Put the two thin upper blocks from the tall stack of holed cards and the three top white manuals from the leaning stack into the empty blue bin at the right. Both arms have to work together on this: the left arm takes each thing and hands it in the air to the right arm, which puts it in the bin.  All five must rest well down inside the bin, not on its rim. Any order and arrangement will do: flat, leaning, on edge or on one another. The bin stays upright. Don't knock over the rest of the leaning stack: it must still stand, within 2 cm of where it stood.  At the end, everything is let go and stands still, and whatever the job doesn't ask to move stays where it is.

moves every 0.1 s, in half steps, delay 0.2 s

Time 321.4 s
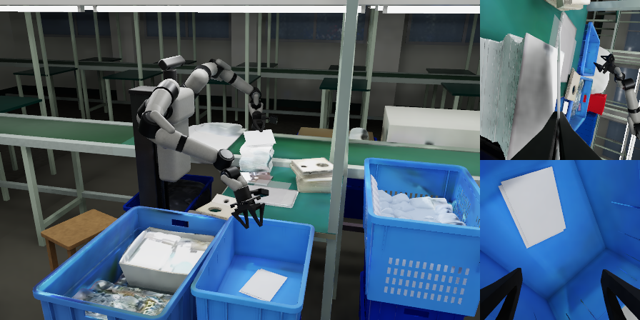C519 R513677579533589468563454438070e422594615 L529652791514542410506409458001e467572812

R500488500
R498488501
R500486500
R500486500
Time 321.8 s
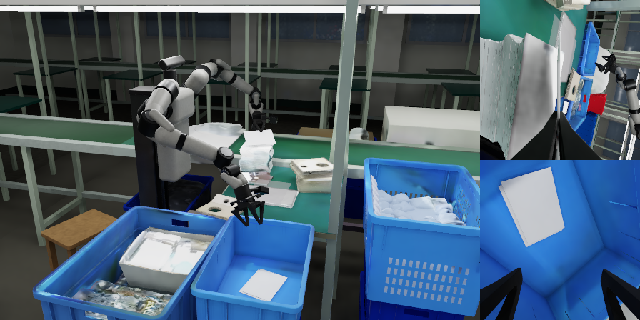C519 R513675579533589468563454438070e421592615 L529652791514542410506409458001e467572812

R500486500
R501488502
R499492503
R499496503
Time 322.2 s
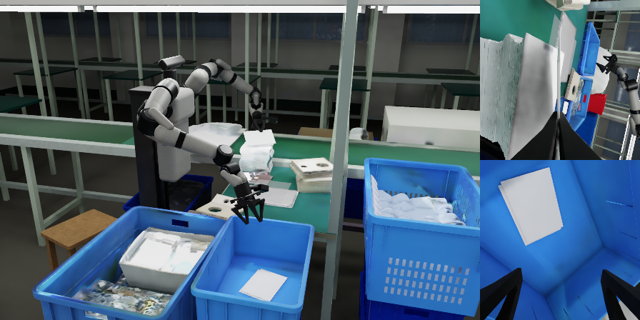C519 R513673579533589467563453438070e421591615 L529652791514542410506409458001e467572812

hold
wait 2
R502494506504498500500 L500494489499502496499
R503488514506496500500 L501490478498504494499
R506484517508494497500 L502484471498504490499
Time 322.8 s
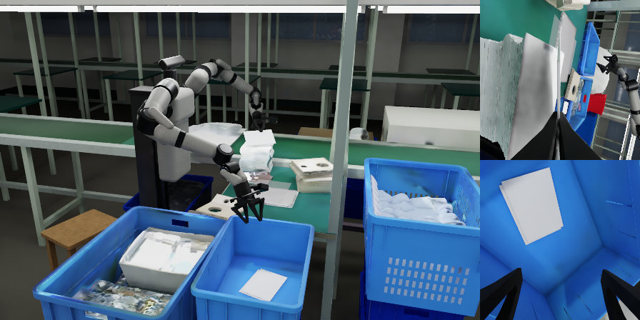C519 R513673579533589468563454437070e420591615 L529652791514542410506409458001e467572812

R508484521508494497500 L501486474500504489499
R505486519508494499500 L500488477500504489499
R507484519508494499500 L502488476500504489499
R509482518508494497500 L499488475498504490499
